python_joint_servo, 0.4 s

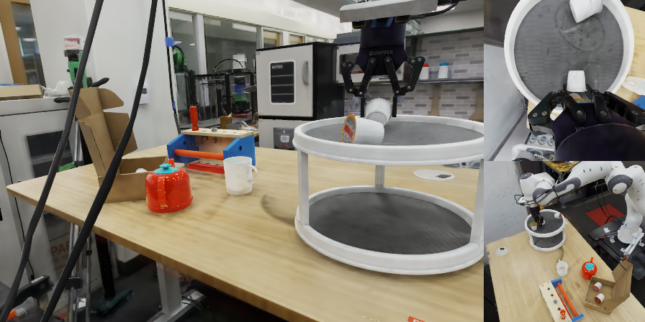R joints -10 35 -24 -78 12 109 -42, 622 -328 206, -7 0 -100, -12 99 0, 50. Camera -15 -446 288, 80 54 -26, 54 -84 -6
arm.servo_j([-0.169, 0.615, -0.413, -1.370, 0.214, 1.897, -0.736])
arm.gripper.move(0.050)

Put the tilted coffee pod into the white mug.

arm.servo_j([-0.145, 0.348, -0.388, -1.677, 0.244, 2.033, -0.799])
arm.gripper.move(0.010)
